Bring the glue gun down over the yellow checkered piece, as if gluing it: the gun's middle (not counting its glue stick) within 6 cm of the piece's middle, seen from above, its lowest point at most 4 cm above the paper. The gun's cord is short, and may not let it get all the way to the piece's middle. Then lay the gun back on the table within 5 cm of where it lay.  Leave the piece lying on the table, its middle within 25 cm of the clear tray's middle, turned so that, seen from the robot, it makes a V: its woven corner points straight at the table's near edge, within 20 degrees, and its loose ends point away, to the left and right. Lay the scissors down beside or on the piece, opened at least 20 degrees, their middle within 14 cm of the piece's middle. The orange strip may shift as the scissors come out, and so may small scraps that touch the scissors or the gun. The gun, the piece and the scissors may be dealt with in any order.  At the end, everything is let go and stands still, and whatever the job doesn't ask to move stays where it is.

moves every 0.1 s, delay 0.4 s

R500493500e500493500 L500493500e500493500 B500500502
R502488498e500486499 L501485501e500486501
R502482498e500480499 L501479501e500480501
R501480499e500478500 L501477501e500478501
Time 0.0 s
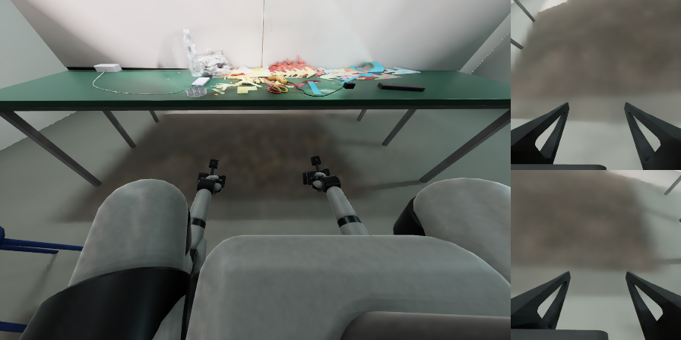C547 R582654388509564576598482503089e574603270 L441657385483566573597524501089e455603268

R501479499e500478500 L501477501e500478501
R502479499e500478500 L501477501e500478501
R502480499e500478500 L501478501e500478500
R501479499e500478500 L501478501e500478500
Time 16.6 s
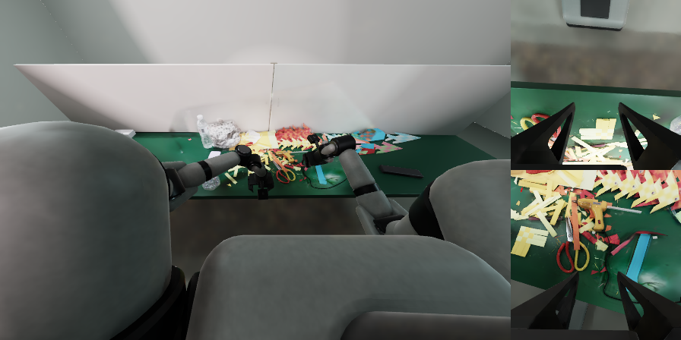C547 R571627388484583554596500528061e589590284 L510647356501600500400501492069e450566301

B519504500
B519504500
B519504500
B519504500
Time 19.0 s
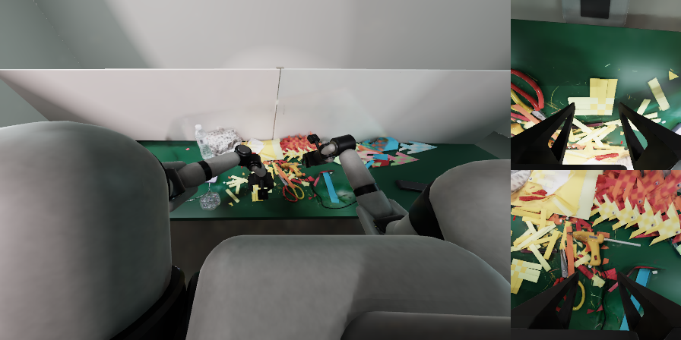C548 R567631383484583554596500529061e586594279 L506651351501600500400501492069e447570296

B514503500
B509502500
B505501500
hold
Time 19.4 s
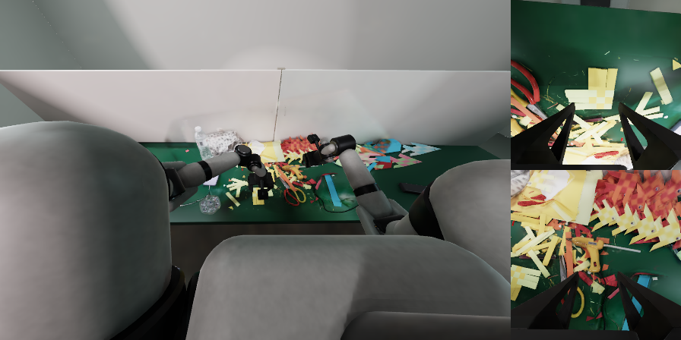C546 R566624385484583554596500528061e585587281 L506644353501600500400501492069e446563297

hold
hold
hold
L499503495
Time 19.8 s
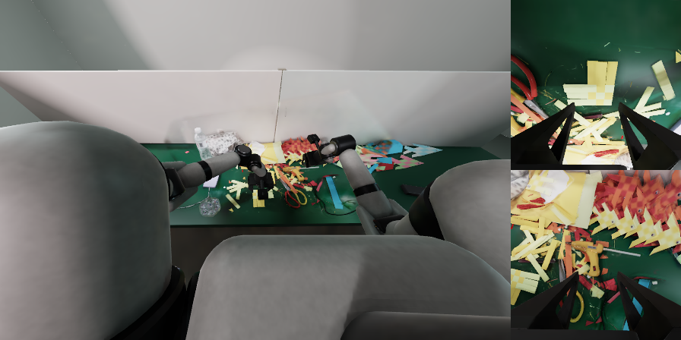C547 R571627388485583554596500527061e589590284 L510647357501600500400501493069e450565303

L499506490499501500500
L498516477
L495525467498503501500
L495527468498502501500
L495520479
L499509490
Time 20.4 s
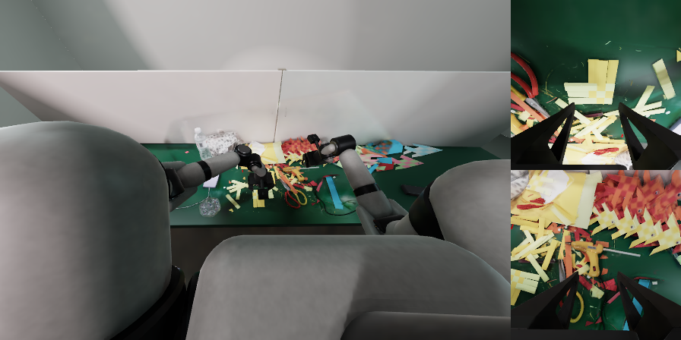C547 R571627388485583554596500527061e589590284 L510647357501600502400501493069e449565302

L500504493
L501502495
L501502495
L501502495
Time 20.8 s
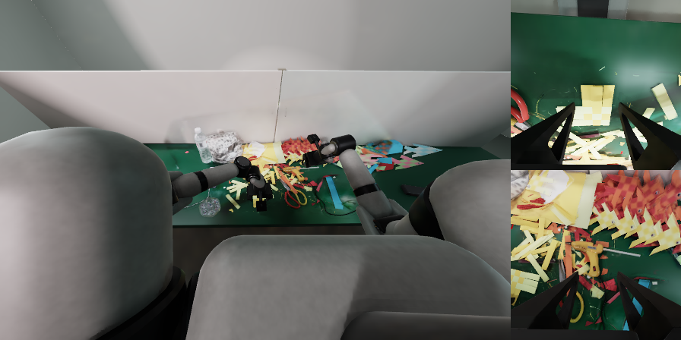C547 R571627388485583554596500527061e589590284 L508654349500600501400500495069e446568298

L501502495
L500502496
L500502497
L500501498
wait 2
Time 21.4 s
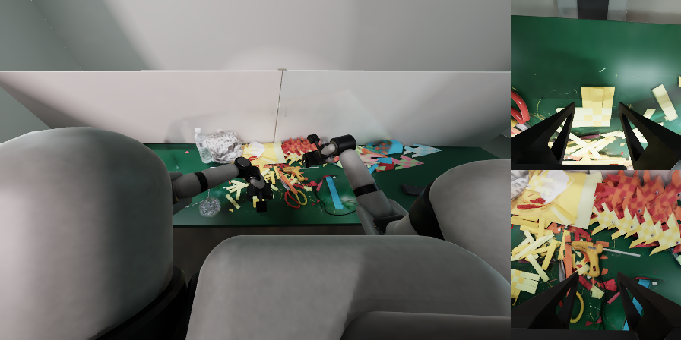C547 R571627388485583554596500527061e589590284 L509655348500600501400500495069e446568298

hold
L500502500
L499505499
L500505499
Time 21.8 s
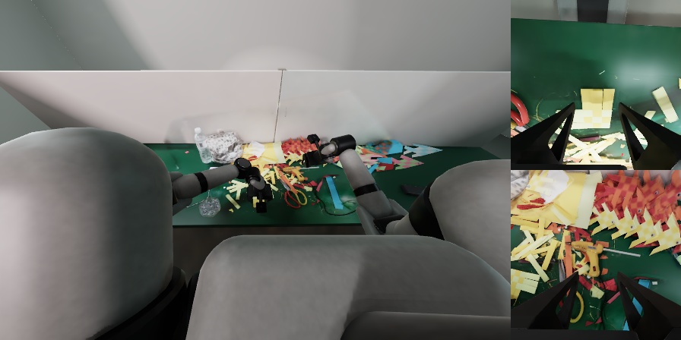C547 R571627388485583554596500527061e589590284 L509655347500600500400500495069e446569298

L499506499
L498507500
L500506499
L502505499
L502505500
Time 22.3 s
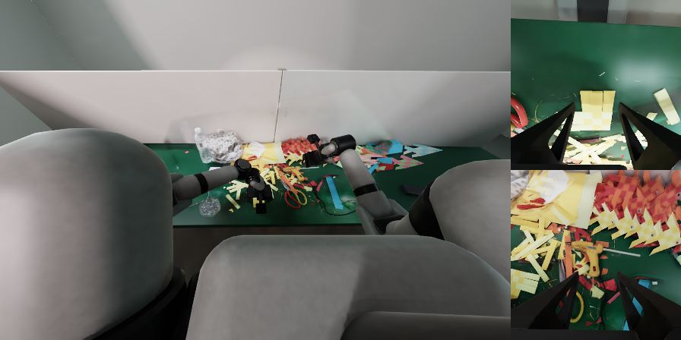C547 R571627388485583554596500527061e589590284 L508656347500600501400500495069e446569298

L501506500
L501505500
L500500500
L500500500
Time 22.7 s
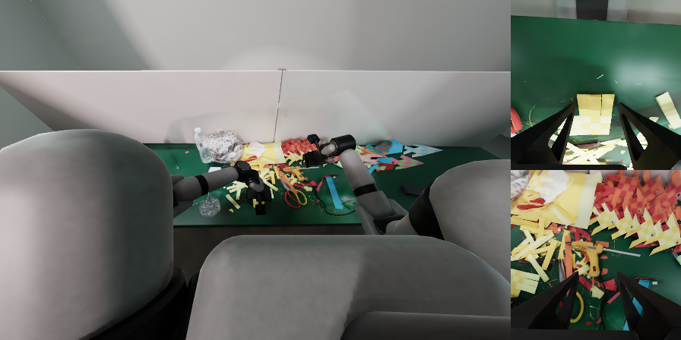C547 R571627388485583554596500527061e589590284 L508659347500600501400500495069e446570298

L499499500
hold
L500500500
hold
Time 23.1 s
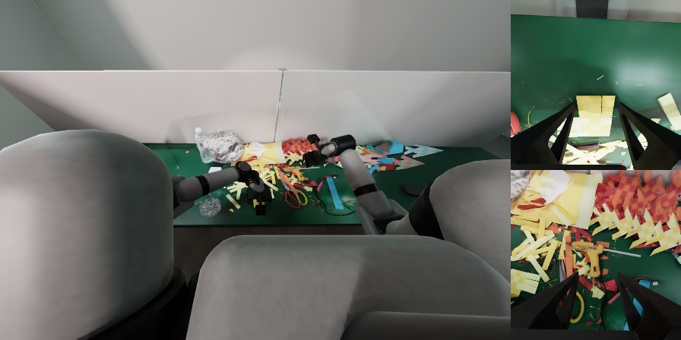C547 R571627388485583554596500527061e589590284 L508659347500600501400500496069e447570298

L501500500500500500495
L500500500500500500495
L500500500500500500495
L500500500500500500495
L499500500500500500495
L499500500500500500495
L500500500500500500495
L500500500500500500495
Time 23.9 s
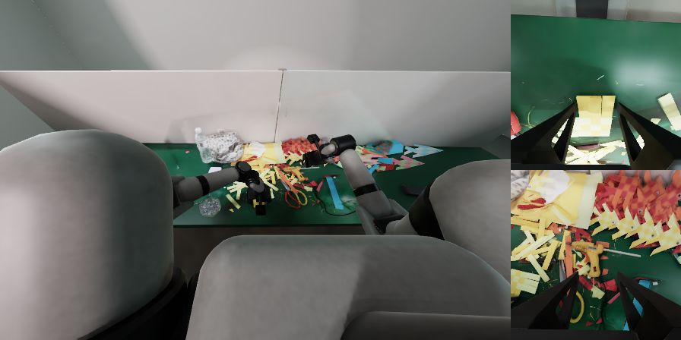C547 R571627388485583554596500527061e589590284 L508659347500600501400500496063e447570298

L500500500500500500495
L499500500500500500495
L500500500500500500495
L500500500500500500509
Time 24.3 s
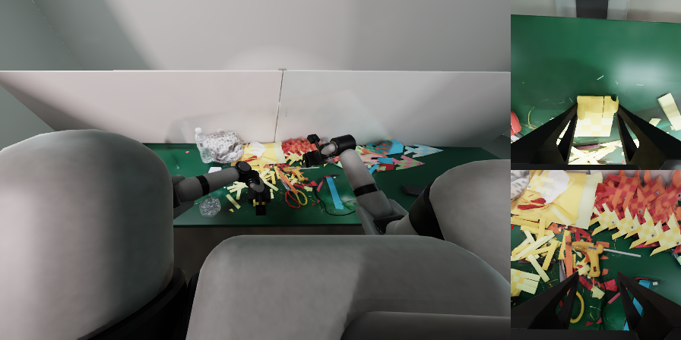C547 R571627388485583554596500527061e589590284 L508659347500600501400500496057e447570298

hold
hold
hold
L500498499500498500500
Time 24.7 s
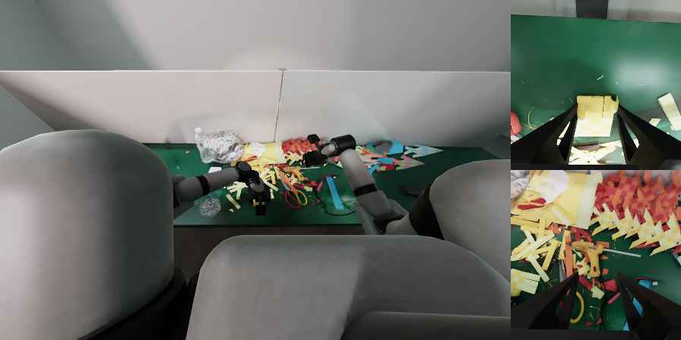C547 R571627388485583554596500527061e589590284 L508659347500600501400500496056e447570298

L500495498500496500500
L503494495500487500500
L504494490500481500500
L506497487499477499500
L506499487499475499500
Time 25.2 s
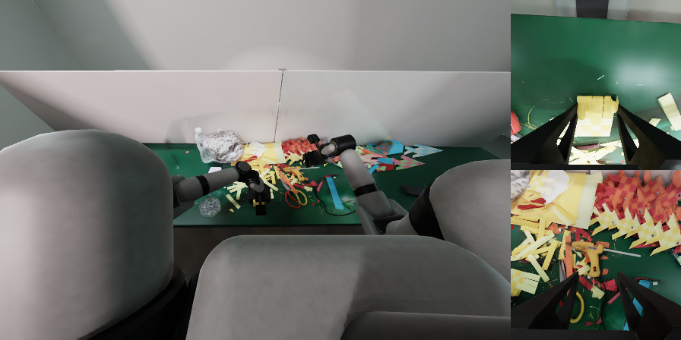C547 R571627388485583554596500527061e589590284 L508659347500600501400500494056e446571297

L506499491499473500500
L508499491499474500500
L510499493499474499500
L511498495499474499500
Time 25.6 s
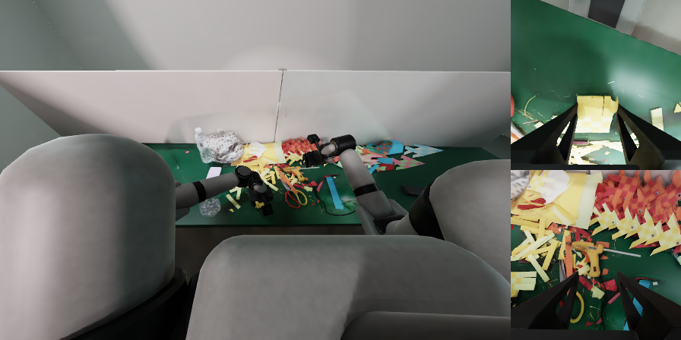C547 R571627388485583554596500527061e589590284 L510658345500600502406501466056e443573294

L511498498499474499500
L514495501500475499500
L514494504501474499500
L513494506501474499500
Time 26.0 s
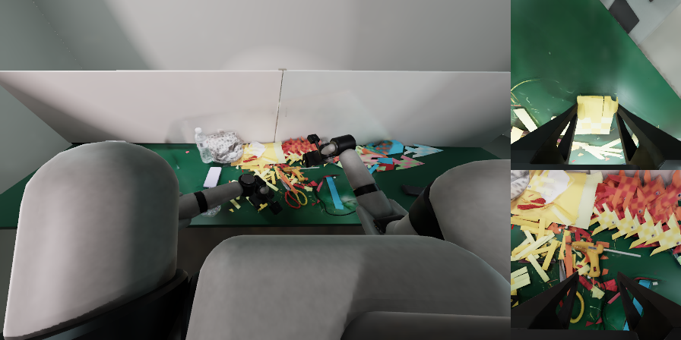C547 R571627388485583554596500527061e589590284 L511659344499600501427500432056e443578289

L513495507501474498500e518505506
L511495508501473499500e519503509
L508497507500474500500
L509494509501474499500
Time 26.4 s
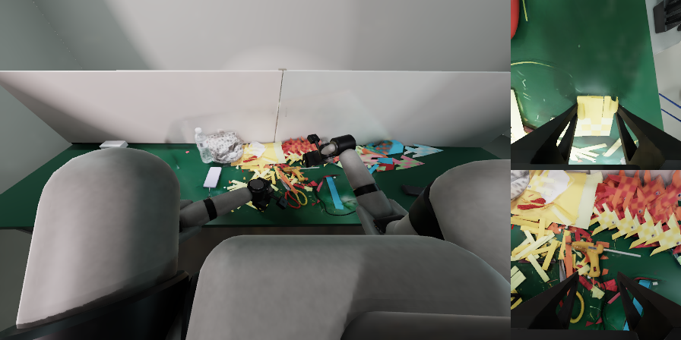C547 R571627388485583554596500527061e589590284 L513659344499600500457499410056e448584288

L508495509501473499500
L506496509500472499500
L503495511501472499500e523501508
L504494512501472499500e522500508
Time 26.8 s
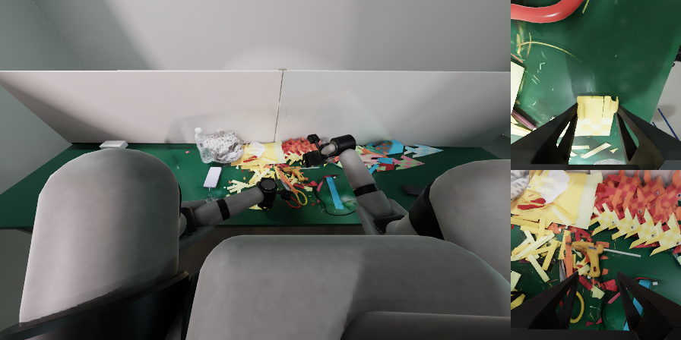C547 R571627388485583554596500527061e589590284 L516659346499600500494500400056e456587290

L503494510501472499500
L503494510501472498500
L503496506501475498500
L504500500500477498500
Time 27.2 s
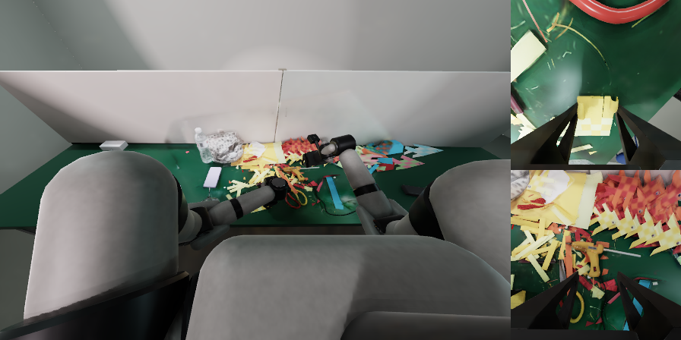C547 R571627388485583554596500527061e589590284 L517659347498600500532500405056e465590291

Re499491498 L506503496498484498500e533505483
R500498500 L507502496498491497500
L504499500499496498500
R500502499 L499499501
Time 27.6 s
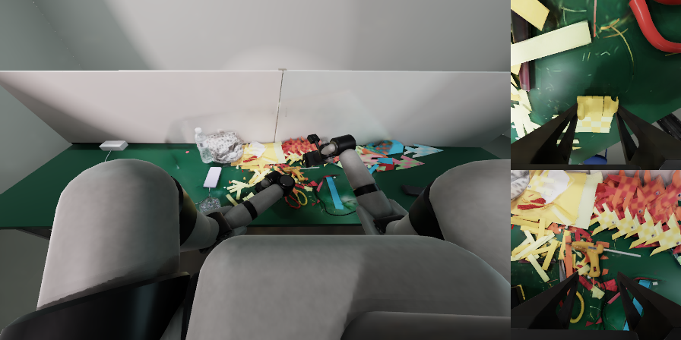C547 R571627389485583554596500527061e589589284 L516658351498600502563503422056e476594288

R500502499 L498498502
R500502499 L498498502
L498498503
L498498503
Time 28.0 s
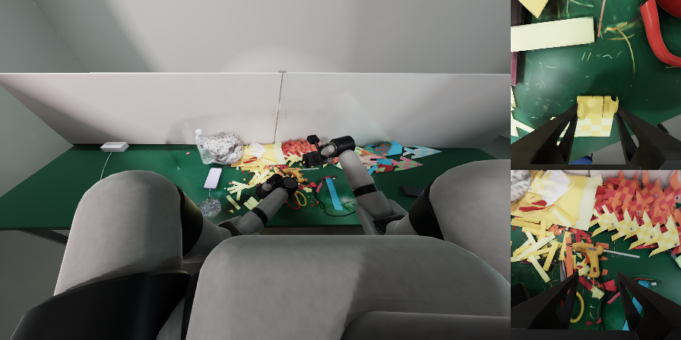C546 R566625388484583554596500529061e585587283 L513659348499600500572501430056e481595281

L498498503
L499498502
L500498501
hold
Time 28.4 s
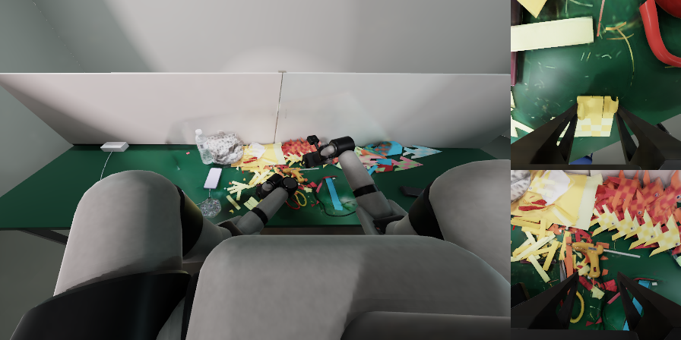C546 R565625388484583554596500529061e585587283 L513659348499600500572501431056e481595281

L500499501500500500514
L500499500500500500512
L500499500500500500508
hold
hold
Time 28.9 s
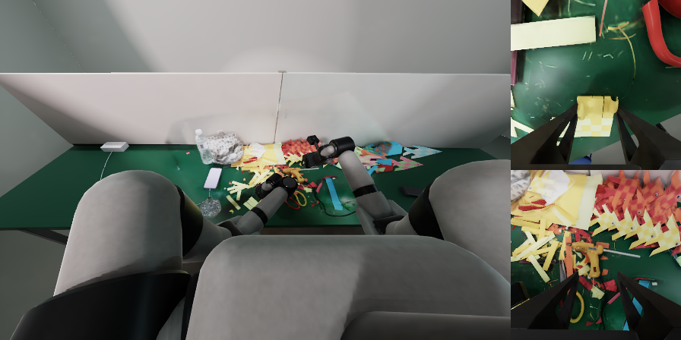C546 R566626388484583554596500529061e585587283 L513659348499600500573500431058e481595282

hold
L500493500
L500486500501501499500
L499472501507501494500
R500497501 L498462501513500488500
R500498501 L476466494512502489500
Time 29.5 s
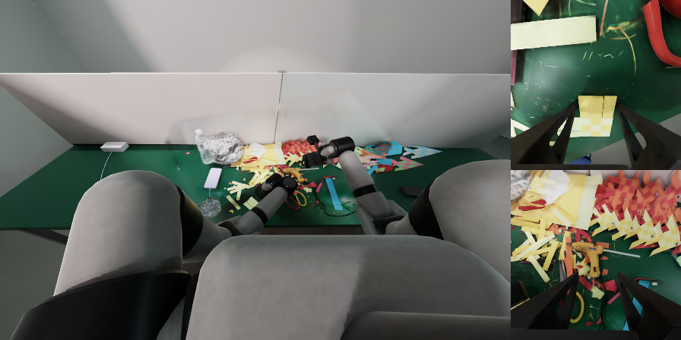C546 R566626388484583554596500529061e585587283 L513659348500600499573500431067e480595281

L453480483507504493500
R499505500 L435487482504505497500e443506458
R498511498499500500500 L430488483503504497500
R496522494497500500500 L431488483503504496500
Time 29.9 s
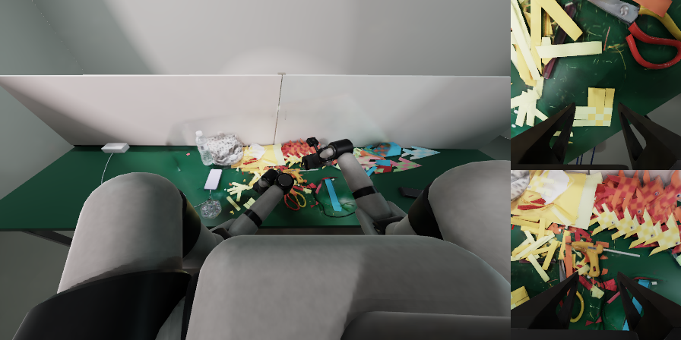C546 R568634385484583554596500528061e585594280 L513655348511599512573500432067e474604274

R495528492496500500500 L434488482504505496500
R494530492496500499500 L442490483503504497500e462490460
R495528492497501499500 L450491484503504497500e465487467
R495522494498501500500 L464492489502503498500
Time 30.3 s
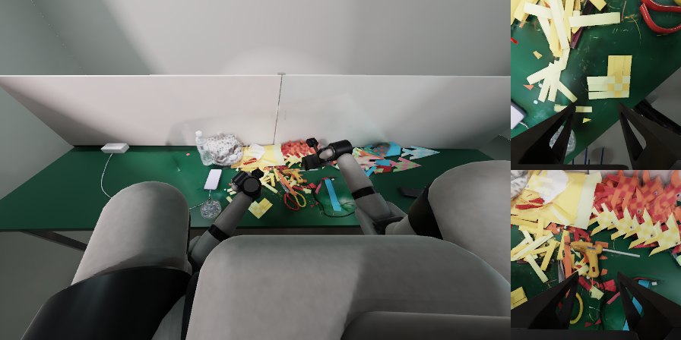C546 R568637385485583554596500528061e585594280 L489648343519596519569500428067e455607259

R497518495498500500500e499498500 L476494493
R498510497e501496501 L496499494e492493493
R500503498 L498497498e493493497
R501497502 L500496500
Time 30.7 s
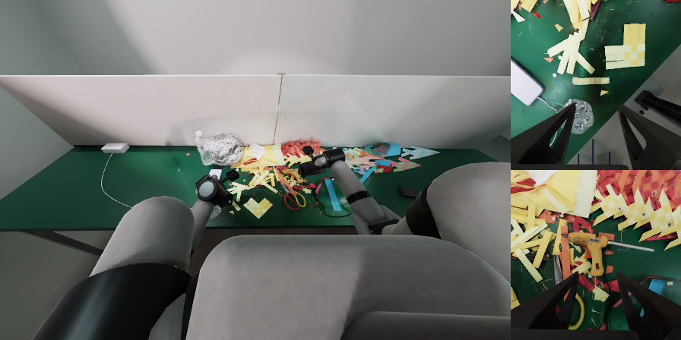C546 R566647382485585550596500528061e583596279 L465643338525594522566500425067e442606245

R501497502 L500496501
R501497502 L500496502
R501497502 L500497502
R501498501 L500498501
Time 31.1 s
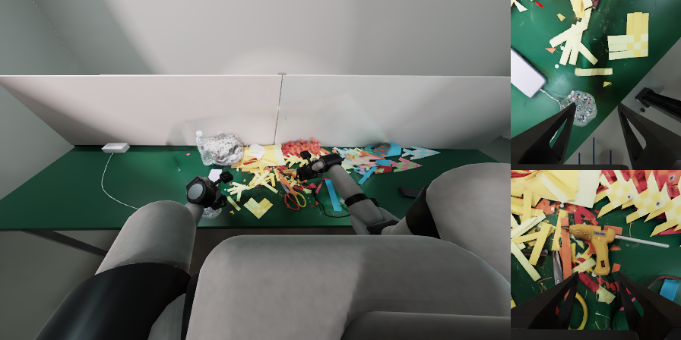C546 R564652380485587548596501529061e583596278 L462643336526594521565499424067e439605242

L500498500
L500498500
hold
hold
hold
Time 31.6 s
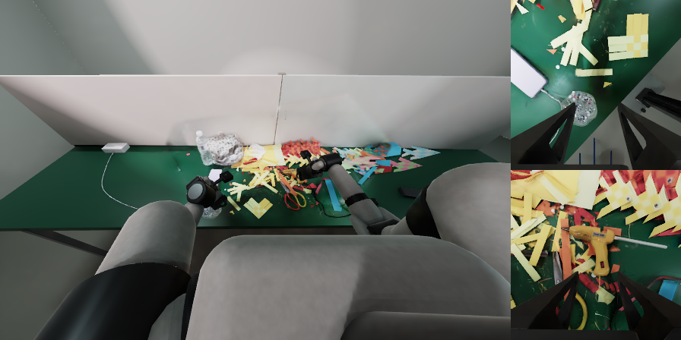C546 R564651381485586548596501529061e583596279 L462643336526594522565500424067e439605242

R501504502
R502508504499501500500
R502517507
R501522512500501500500
R500523510
R495521506
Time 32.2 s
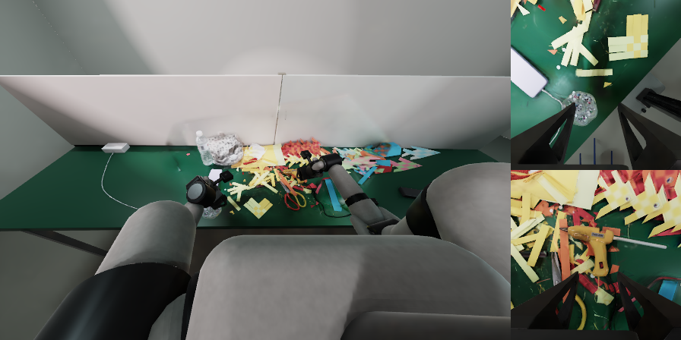C546 R565653381486586548596501528061e583596279 L462643336526594522565500424067e439604242

R493514503
R494509503
R495503502500499500460
R495500501500499500460
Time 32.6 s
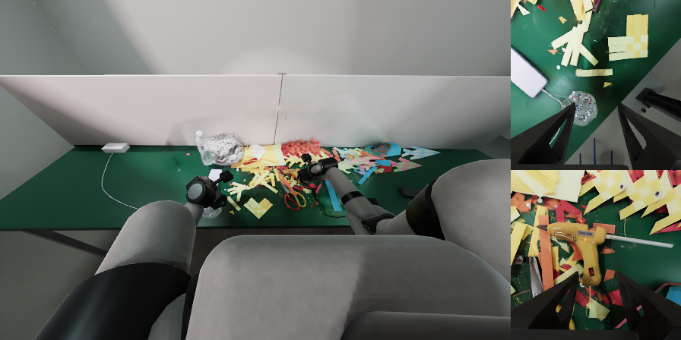C546 R568661384488587548597500525061e580595282 L462643336526594522565500424067e439604242

R496499500500499500471
R498500500500499500484
R498500500500499500485
R498500500500499500485
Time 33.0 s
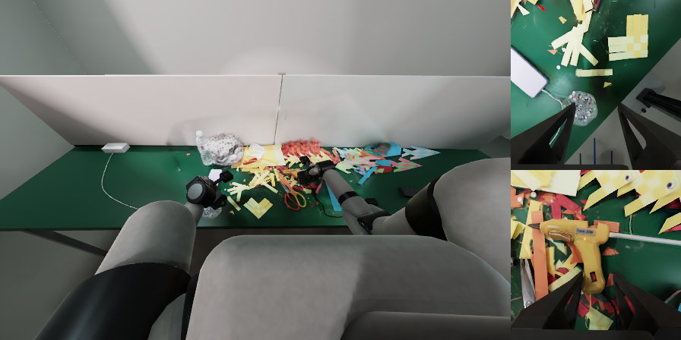C546 R567665385488587548597500525041e579594284 L462643336526594522565500424067e439604242

R498492500
R498485500
R498480500
R499481500
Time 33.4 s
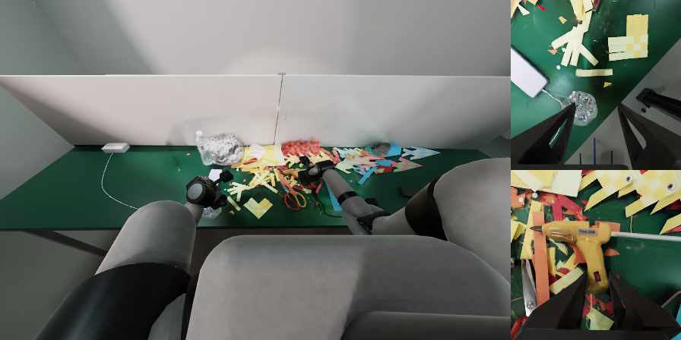C546 R567665385488587548597500525034e579594284 L462643336526594522565500424067e439604242

R500489499
R501496499
hold
hold
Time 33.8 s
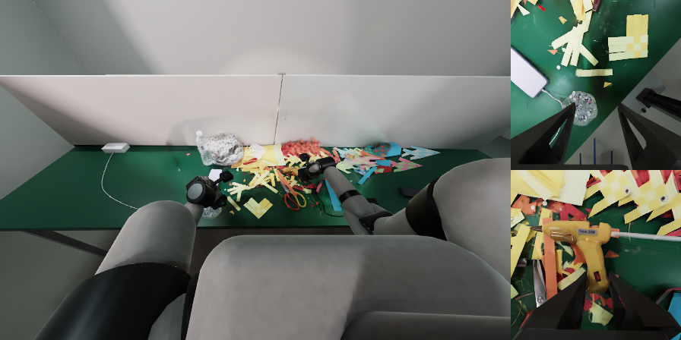C546 R566660386487586549596500527034e579594284 L462643336526594522565500424067e439604242

hold
hold
hold
hold
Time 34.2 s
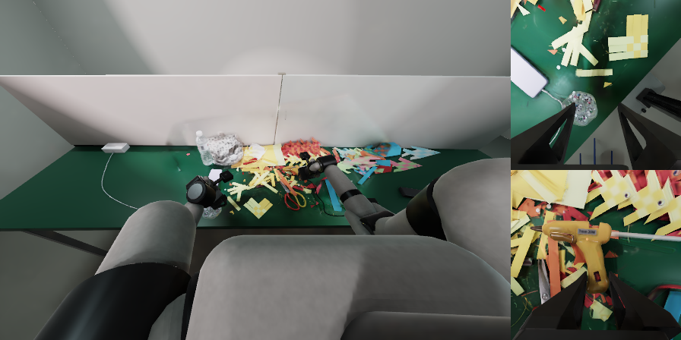C546 R566658386486586548596500527034e580594283 L462643336526594522565500424067e439604242

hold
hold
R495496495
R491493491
